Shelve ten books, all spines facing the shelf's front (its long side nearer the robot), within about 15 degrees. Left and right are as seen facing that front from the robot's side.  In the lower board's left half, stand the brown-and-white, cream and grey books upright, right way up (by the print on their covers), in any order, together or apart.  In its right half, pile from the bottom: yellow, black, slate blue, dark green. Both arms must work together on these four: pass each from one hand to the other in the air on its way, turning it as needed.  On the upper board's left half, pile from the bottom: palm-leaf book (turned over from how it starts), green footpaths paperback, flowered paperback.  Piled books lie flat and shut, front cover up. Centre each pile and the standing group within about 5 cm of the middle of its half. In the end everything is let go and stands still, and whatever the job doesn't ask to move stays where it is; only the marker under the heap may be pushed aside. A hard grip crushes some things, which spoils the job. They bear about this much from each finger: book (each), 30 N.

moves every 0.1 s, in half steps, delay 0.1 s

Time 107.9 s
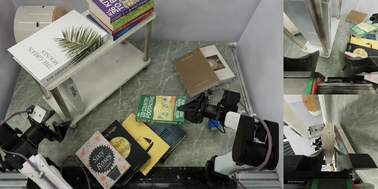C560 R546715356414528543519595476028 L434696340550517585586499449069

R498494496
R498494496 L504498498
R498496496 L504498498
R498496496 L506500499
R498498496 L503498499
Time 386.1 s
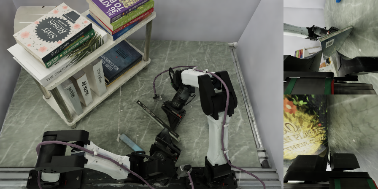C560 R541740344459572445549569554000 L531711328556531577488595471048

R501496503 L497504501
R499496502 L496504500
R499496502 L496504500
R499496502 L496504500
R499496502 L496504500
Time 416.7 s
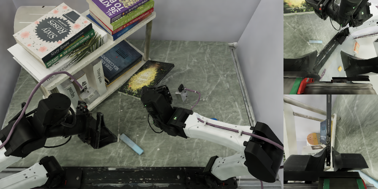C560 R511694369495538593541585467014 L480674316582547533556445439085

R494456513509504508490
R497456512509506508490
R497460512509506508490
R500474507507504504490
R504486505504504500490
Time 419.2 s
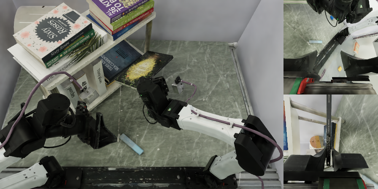C560 R507690378499534594538587469014 L480674316582547533556445439085

R414498569500492504490
R413502571500492504490
R413502571500492504490
R437500552500494504490
R435500551500492504490
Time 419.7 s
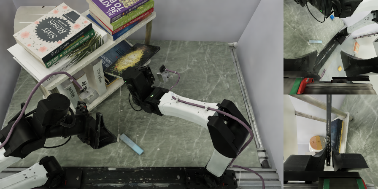C560 R494691391498534594539587469014 L480674315582547533556445439085

R435502556498494503490
R442500548498494503490
R441506553498494503490
R448512550497494501490
R446514549498494503490
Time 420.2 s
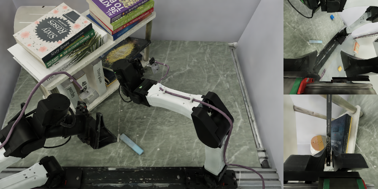C560 R484690400497533594537588471014 L480674315582547533556445439085

R453516546498496503490
R468524532
R475524525
R482528517
R484530514
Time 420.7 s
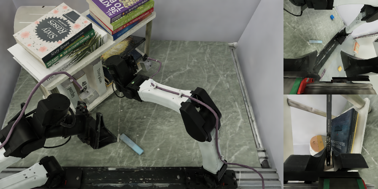C560 R480694405497533594538588470014 L480674315582547533556445439085

R485520512497496501514
R486516510496496500514
R482500514499496502531
R478488517500496504519
R482512510499494502514
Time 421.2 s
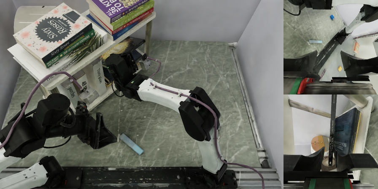C560 R479691406497531595535590472038 L480674315582547533556445439085

R492544502496494500500
R499576494493494496500
R504600490490494494500
R512616484482494484500
R517620480477494476500
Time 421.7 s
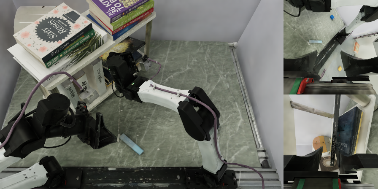C560 R479693406496528596533591474045 L480674315582547533556445439085

R518618478472494473500
R512594481468494468500
R504570486466494464500
R508548484471494470500
R510528480480494483500
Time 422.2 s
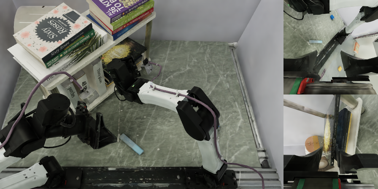C560 R481700405499536593540586468045 L480674315582547533556445439085

R522540472483494485500
R528544466484494488500
R529540464487494490500
R524526470490494494500
R515518476492494495500
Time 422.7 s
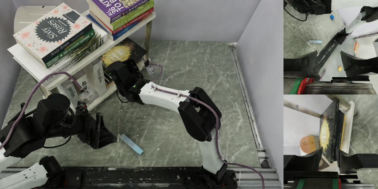C560 R485704402501540592545581464045 L480674315582547533556445439085

R512516481492496497500
R514528478488496493500
R518544476486496489500
R519552474484496488500
R515550476484494488500
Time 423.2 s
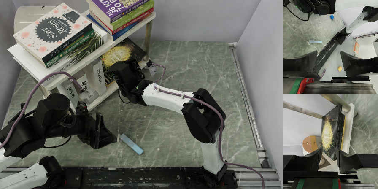C560 R486702401500538592544583465046 L480674315582547533556445439085

R513544480486494489500
R509538482487496490500
R509538482487496490500
R509538482486494489500
R509540482486494489500
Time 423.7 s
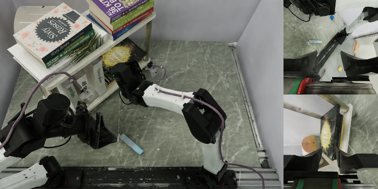C560 R487703400500538592544583465046 L480674315582547533556445439085

R509538482486496489500
R505534484486496492500
R503524488490496494500
R501516491492496497500
R499508494
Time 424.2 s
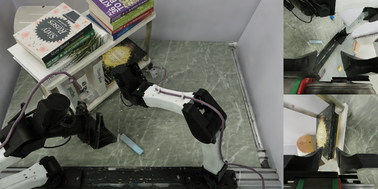C560 R488707398501543590548579462046 L480674315582547533556445439085

hold
R499496502
R498494503
R498494503
R498494503
R498494503
R498494503
R498494503
R498494503
R499494502
R503484483
R508472465
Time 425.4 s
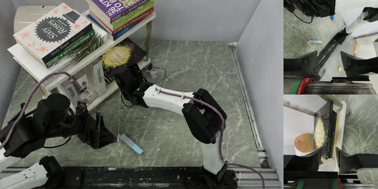C560 R488708398500545589549578460046 L480674315582547533556445439085

R527464449501500498515
R547464440499500494515
R541486453498500492511
R544498459496502491514
R541508464495502490513
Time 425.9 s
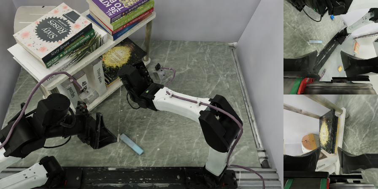C560 R494698391498543590545581463062 L480674315582547533556445439085

R545516462494502487509
R533512469496502488500
R538498465498502492513
R546492460498502492513
R543502465496502491510
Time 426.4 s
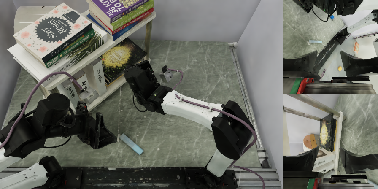C560 R500695386498543590545581462081 L480674315582547533556445439085

R526506476496502491500
R512518489496502491500
R505536492494502487500
R505536492494502487500
R505536492494502487500
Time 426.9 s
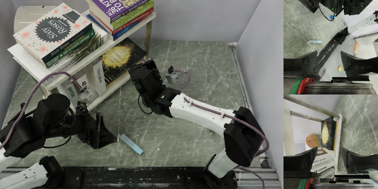C560 R504690383498542591544582463086 L480674315582547533556445439085

R506534494495502490500
R504530498496500491500
R498524499497500493500
R497514501
R497502501
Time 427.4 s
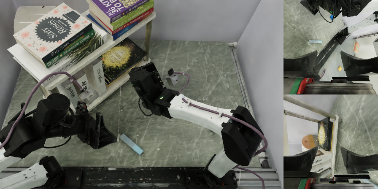C560 R505695383501544590548579461086 L480674315582547533556445439085

R499496502
R499494502
R499492502
R499494502
R499494502
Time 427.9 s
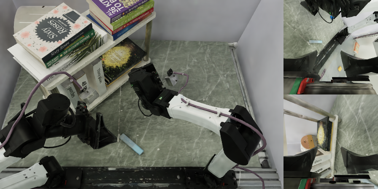C560 R505696383501544590548578461086 L480674315582547533556445439085

R499494502
R499494502
R499494502
R499494502
R499494502
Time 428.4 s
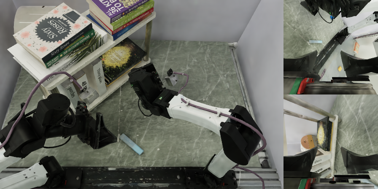C560 R505696383501544590548578461086 L480674315582547533556445439085

R497494501
R497494501
R497494501
R499494502
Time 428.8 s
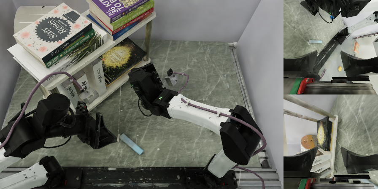C560 R505696383501544590548578461086 L480674315582547533556445439085

R499494502
R499494502
R497494501
R497494501
R499494502
done
